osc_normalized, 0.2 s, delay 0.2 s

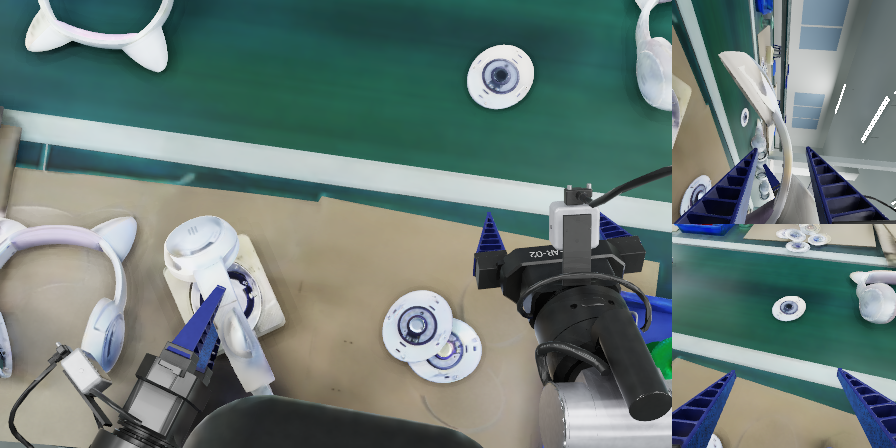R 398 -194 125, 78 23 -58, 27 -96 -2, 103. L 245 117 179, 97 -23 -8, 10 5 99, 50. Camera 139 -17 1160, 20 3 -98, 16 -99 0

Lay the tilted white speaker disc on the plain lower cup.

[-0.094, 0.050, -0.046, -0.025, 0.009, 0.124, -1.00, -0.070, 0.020, 0.003, 0.002, 0.006, -0.001, 0.02]
